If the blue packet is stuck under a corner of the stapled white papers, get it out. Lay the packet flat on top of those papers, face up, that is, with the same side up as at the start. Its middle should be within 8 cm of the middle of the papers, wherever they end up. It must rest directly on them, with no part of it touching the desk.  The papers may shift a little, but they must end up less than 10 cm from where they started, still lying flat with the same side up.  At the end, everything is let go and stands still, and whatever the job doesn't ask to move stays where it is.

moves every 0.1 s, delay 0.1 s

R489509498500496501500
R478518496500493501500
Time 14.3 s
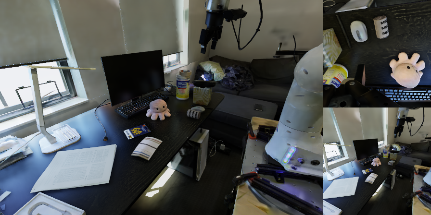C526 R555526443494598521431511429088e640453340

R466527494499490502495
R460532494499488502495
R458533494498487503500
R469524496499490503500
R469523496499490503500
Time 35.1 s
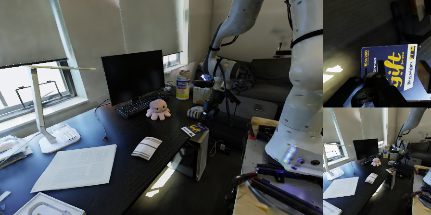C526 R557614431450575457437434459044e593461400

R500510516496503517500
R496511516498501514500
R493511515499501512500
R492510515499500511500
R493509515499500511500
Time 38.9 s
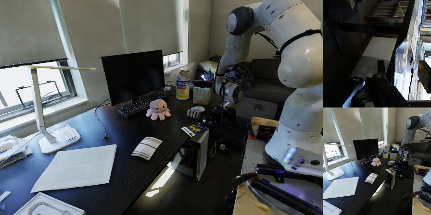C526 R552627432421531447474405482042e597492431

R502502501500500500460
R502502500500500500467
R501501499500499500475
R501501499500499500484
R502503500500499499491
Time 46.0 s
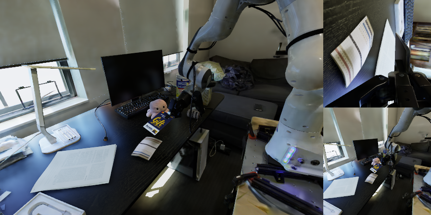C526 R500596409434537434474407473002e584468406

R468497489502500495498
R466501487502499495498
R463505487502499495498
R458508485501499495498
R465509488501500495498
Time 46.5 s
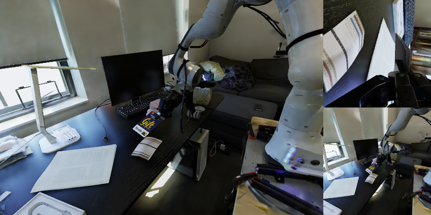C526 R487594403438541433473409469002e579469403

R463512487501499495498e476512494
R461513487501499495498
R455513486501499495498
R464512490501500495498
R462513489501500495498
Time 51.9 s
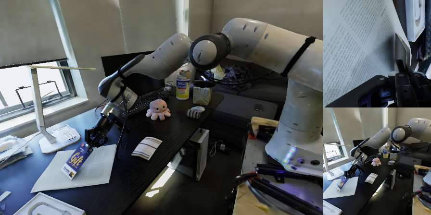C526 R413614373458553426468415457002e540520389

R500513499500500501523
R500517500500500501515
R500518504501500501524
R501517507501500502515
R507511516501499502510
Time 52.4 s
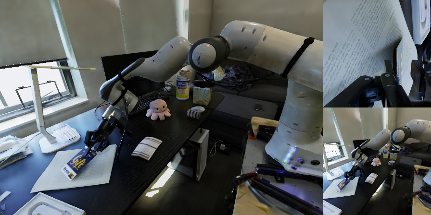C526 R415619372459553426466416458032e540522390

R512506524501499503500
R517502530501499503500
R522500532
R526495531501499502505
R529489529502498501505
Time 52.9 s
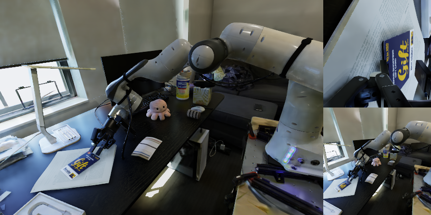C526 R418621382457552426467415459038e541523394

R529470526502498500522
R530454525503498500517
R529445521503498500529
R529442518503498500520
R526459510503498499512
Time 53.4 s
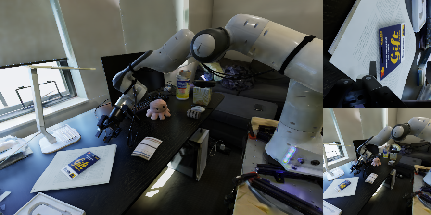C526 R424610393457551426468414460066e545514399

R522477503503498499500
R518492498502499498500
R514500495
R512502496
R510500498
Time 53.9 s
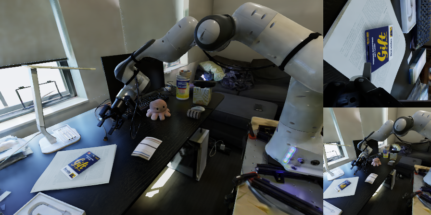C526 R428602395458551425468414459074e548505400

R508498499
R505498500
R502498500
hold
R498502499
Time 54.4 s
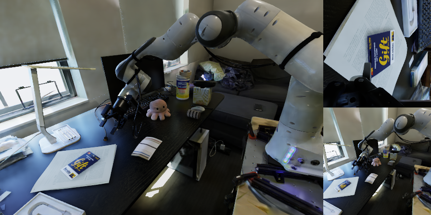C526 R431601395459553426468415457074e549502399

R497503500
R496503501
R496502501
R496501501
R497501501
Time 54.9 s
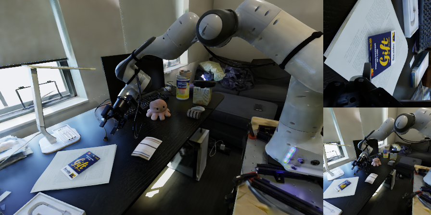C526 R431602394459553426468416457074e549502399

R497501501
R498501500
R498501500
R498502500
R498502500
R498501501
R498501501
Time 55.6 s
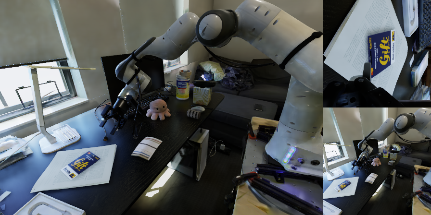C526 R430602394458553426468415457074e549502399

R498500501
R498499501
R498499501
R498499501
hold
hold
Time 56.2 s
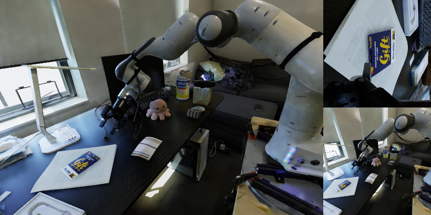C526 R430602395458553426468415457074e548502399

hold
hold
hold
hold
hold
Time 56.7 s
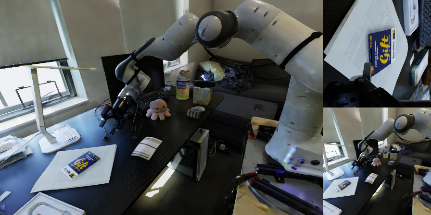C526 R430602395458553426468415457074e548503399

hold
hold
hold
hold
hold
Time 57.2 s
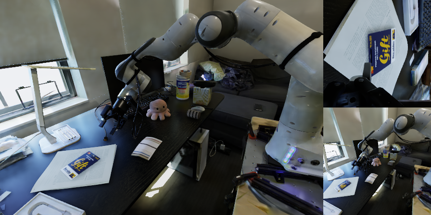C526 R430602395458553426468415457074e548503399

hold
hold
hold
hold
hold
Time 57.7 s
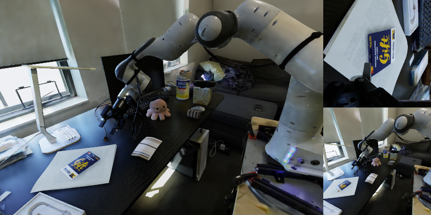C526 R430602395458553426468415457074e548503399

done
